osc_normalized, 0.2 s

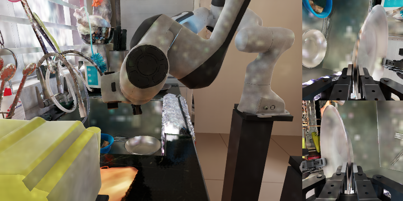R 544 -95 133, 15 85 -51, -9 -50 -86, 6. L 534 94 118, 22 -88 -42, 15 -39 91, 6. Camera 432 704 296, 7 -95 -29, -100 -7 0

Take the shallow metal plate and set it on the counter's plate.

[0.011, -0.006, 0.002, -0.003, -0.005, -0.001, 0.99, 0.000, 0.000, 0.000, 0.000, 0.000, 0.000, 1.00]
